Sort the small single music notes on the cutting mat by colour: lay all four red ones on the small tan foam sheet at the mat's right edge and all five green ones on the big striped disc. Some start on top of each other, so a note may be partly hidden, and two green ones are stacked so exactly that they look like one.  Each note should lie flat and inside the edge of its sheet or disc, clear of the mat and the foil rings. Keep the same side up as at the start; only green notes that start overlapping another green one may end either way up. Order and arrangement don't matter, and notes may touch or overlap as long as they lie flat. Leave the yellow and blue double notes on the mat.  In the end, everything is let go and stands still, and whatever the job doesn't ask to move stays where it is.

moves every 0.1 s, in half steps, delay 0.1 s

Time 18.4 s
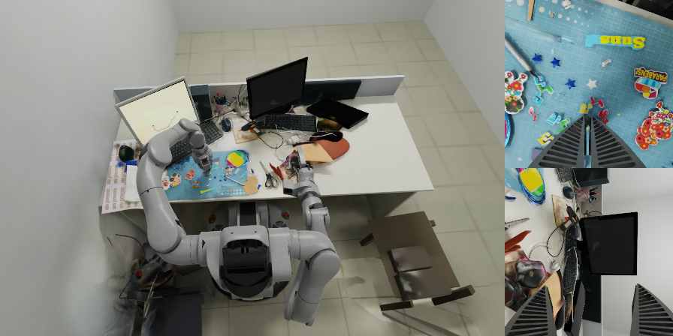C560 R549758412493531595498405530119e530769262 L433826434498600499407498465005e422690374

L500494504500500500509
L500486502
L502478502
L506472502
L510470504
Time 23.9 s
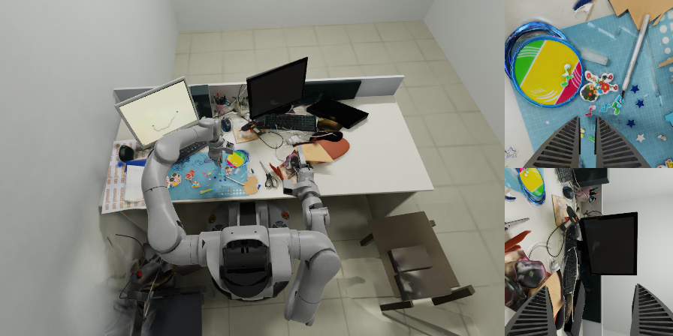C560 R549758412493531595498405530119e530769262 L452822440499600498481498402025e428688375

L500522500500494500496
L504514500500498500495
L506510500
L504504502
L504502502
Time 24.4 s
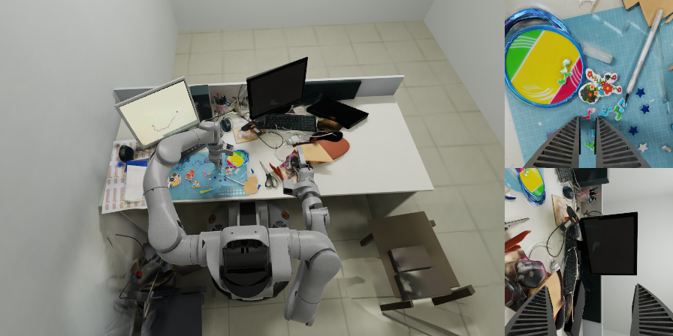C560 R549758412493531595498405530119e530769262 L452826439499600498484498401021e428691375

L504502502502498498495
L504502502502498498495
L504502500500500500495
L504502502500500500495
L504502500500500500495
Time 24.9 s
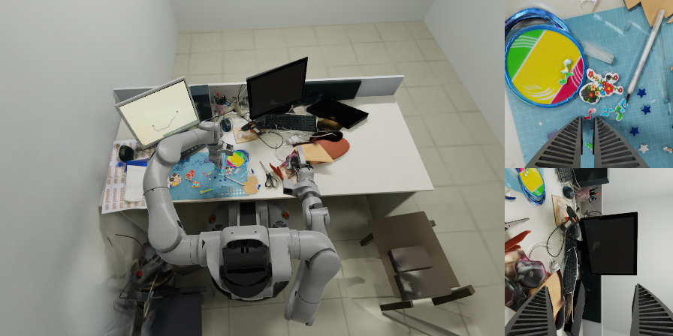C560 R549758412493531595498405530119e530769262 L452826440499600498484498401013e428691375

L504502500500500500495
L504502500500500500495
L502502498500500500495
L502502498500500498495
L502502498500500498495
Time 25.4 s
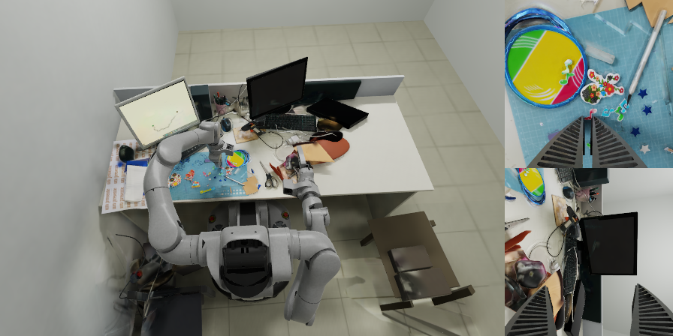C560 R549758412493531595498405530119e530769262 L452826440499600498484498401009e428691375

L502496498500500500509
L502490498
L504480498
L504472498
L506472496
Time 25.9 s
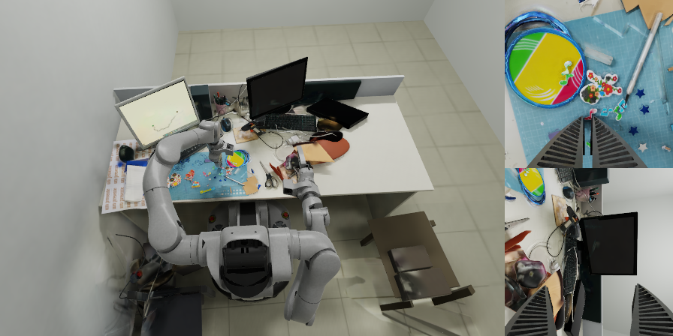C560 R549758412493531595498405530119e530769262 L452823440499600498484498401009e428690375

L510472495
L508482496
L506490498
L504494500
L504494500
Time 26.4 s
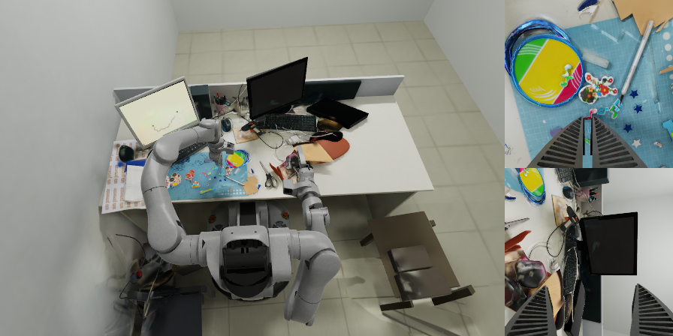C560 R549758412493531595498405530119e530769262 L453820439499600498484498401009e427687375

L504496500
L504496500
L504496500
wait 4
L510490495
L519480489
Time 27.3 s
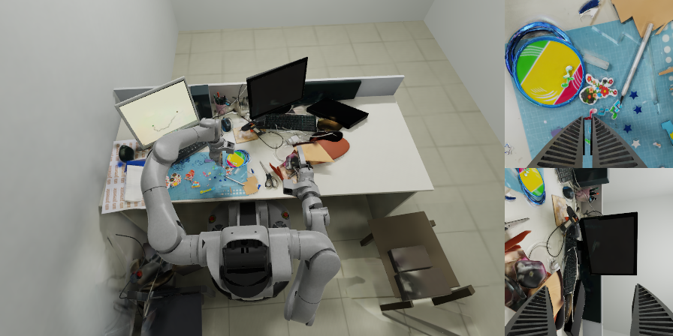C560 R549758412493531595498405530119e530769262 L454819438499600498485498401009e428686374

L543484478
L562494469
L586500456
L599500447
L605506443
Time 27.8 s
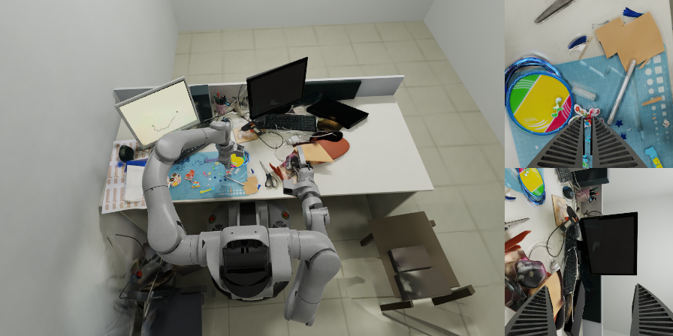C560 R549758412493531595498405530119e530769262 L469817431500600498485498401009e431683374

L605512443
L591522446e538526506
L576530452e534534506
L546536466
L531530478
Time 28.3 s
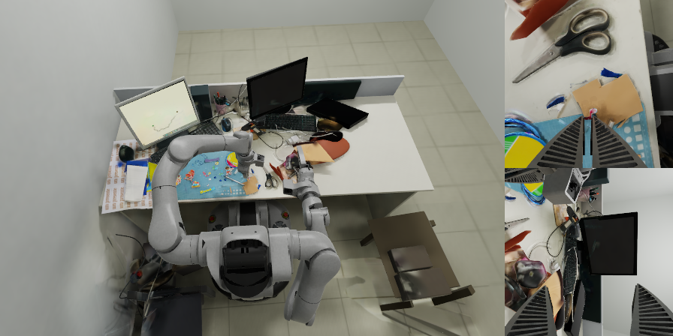C560 R549758412493531595498405530119e530769262 L491820419500600498484498401009e440686375

L514520493
L506516498
L500510502500500500514
L498506504500500500513
L498504504500500500508
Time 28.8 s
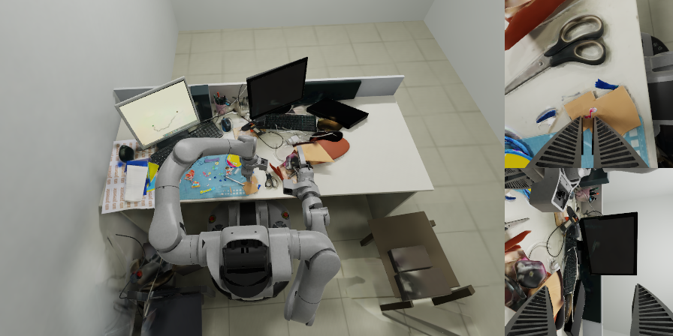C560 R549758412493531595498405530119e530769262 L495824417500600498484498401020e443689375

L498504502
L498504502
L498504502
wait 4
L490488503500500500507
L480476505500500500507
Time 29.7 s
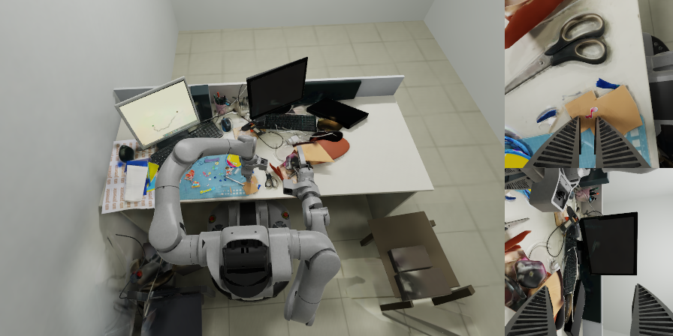C560 R549758412493531595498405530119e530769262 L494824417499600498484498401023e441688375

L453468514502502500492
L433468521502504500489
L407474527500506498493
L392480531500506498500
L384486532502506498500
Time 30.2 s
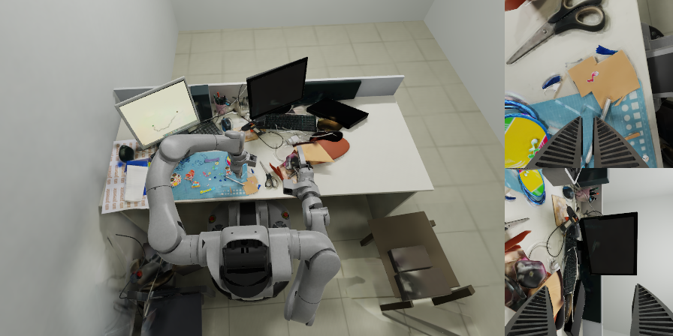C560 R549758412493531595498405530119e530769262 L475819421499600498480498402015e430683374

L386490532502506498500
L403498527
L419504524500502498500e446512489
L445504519e462514492
L466508508500500498500
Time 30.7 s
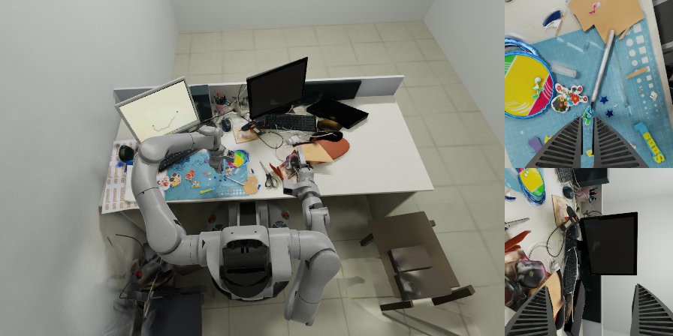C560 R549758412493531595498405530119e530769262 L452819427500600499476498403015e417682371

L486504503
L494502502
hold
hold
L498514502
L498528502500500502500
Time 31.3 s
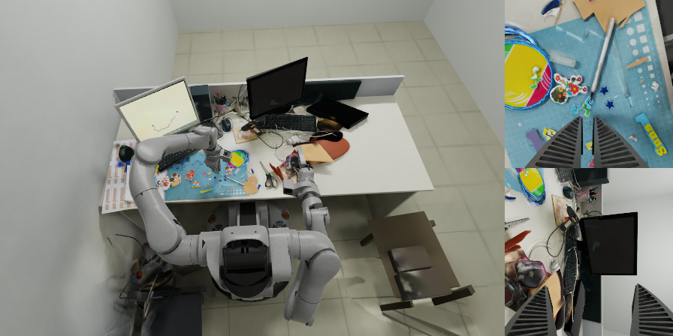C560 R549758412493531595498405530119e530769262 L451820428500600499476499403015e415683371

L500530500
L502524500
L500516502
L500510500
L500506500
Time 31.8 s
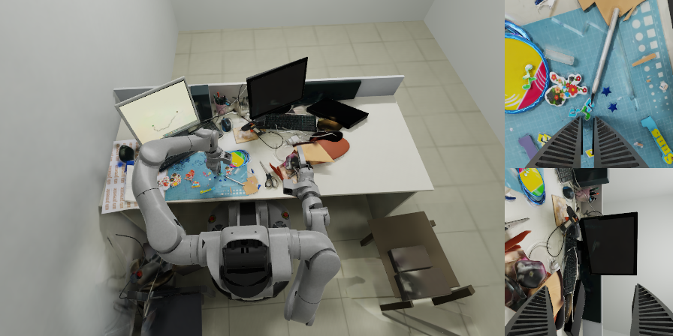C560 R549758412493531595498405530119e530769262 L450825428499600498476498403015e416686372

L502504502
L502502502500500500495
L502502502500500498495
L500502500500500498495
L500502500500500500495
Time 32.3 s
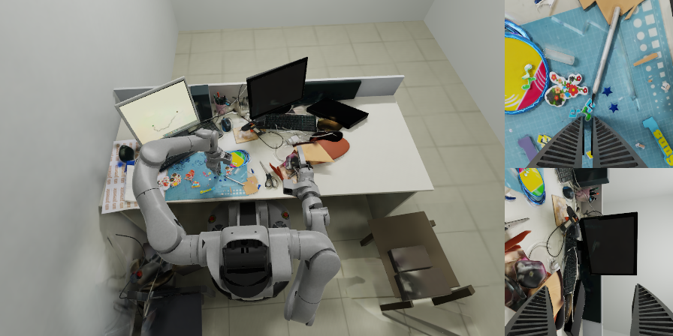C560 R549758412493531595498405530119e530769262 L450826428500600498476498403009e416687372

L502500500500500500495
L502502498
hold
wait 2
L500502500500500500509
L496498500
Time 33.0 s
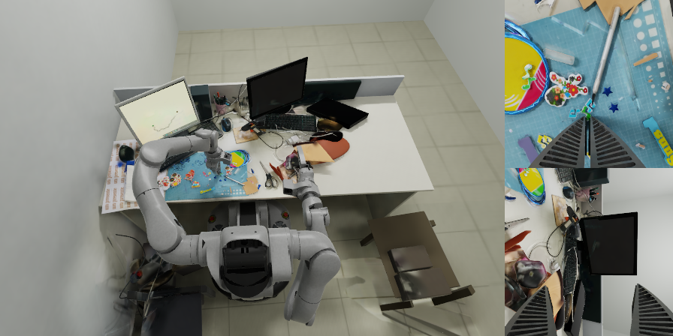C560 R549758412493531595498405530119e530769262 L450826428500600498476498403003e416687372

L494494500
L492490500
L494486502
L500480504
L502476504
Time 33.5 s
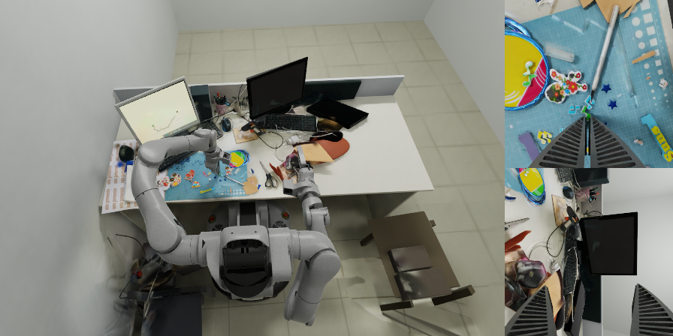C560 R549758412493531595498405530119e530769262 L449825428500600498476498403003e415686372

L506474506
L510472508
L510480508
L506490506
L504494502
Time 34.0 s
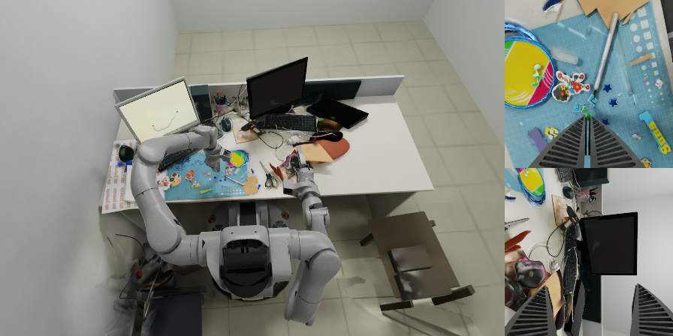C560 R549758412493531595498405530119e530769262 L450820429499600498475498403003e416684372

L504496500
L504496500
L504494500
L502496502
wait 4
L507492512502494500500
L517482523504488498500
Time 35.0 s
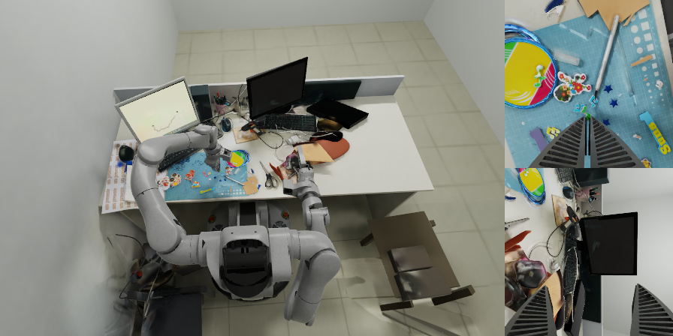C560 R549758412493531595498405530119e530769262 L451819430500600499477499403003e417684372

L534488550510472498500
L546498572516460497500
L552516575516456495500
L552528573514456495500
L537534552508468496500
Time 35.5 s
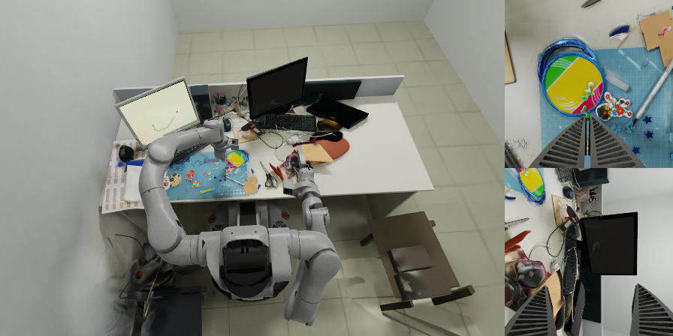C560 R549758412493531595498405530119e530769262 L462817446503599510506510401003e424687374

L525534529504480498500
L509526512502490498500
L502518502
L498510498500498500514
L498506500500500500512
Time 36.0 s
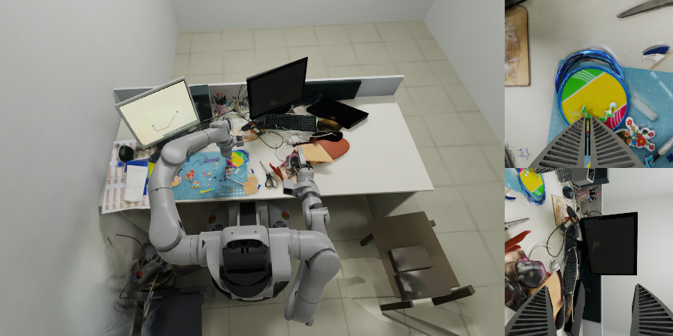C560 R549758412493531595498405530119e530769262 L467822452504599514519513403005e431694376

L498504500500500502507
hold
L496504498
L494504498
L496504500
